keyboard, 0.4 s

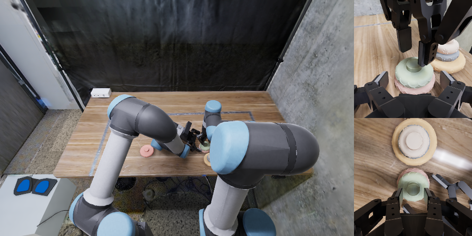R 176 854 595, 0 100 0, -93 0 -37, 37. L 158 901 602, 86 42 -29, -32 1 -95, 85. Camera 930, 0 74 68, 100 0 0

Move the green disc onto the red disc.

L> d4 f2 s1
